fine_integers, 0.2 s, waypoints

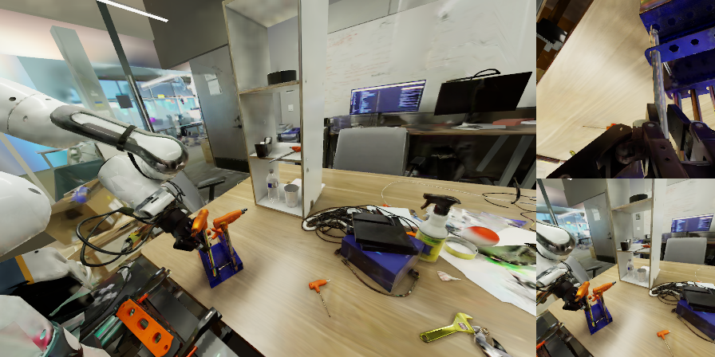R 326 45 163, 26 -48 -84, 77 62 -11, 11. Camera 146 -367 552, 72 55 -42, 56 -82 -10
32572,4473,16348,11039,24026,-4652,1057

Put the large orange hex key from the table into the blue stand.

32631,4521,15936,11035,24053,-4611,0
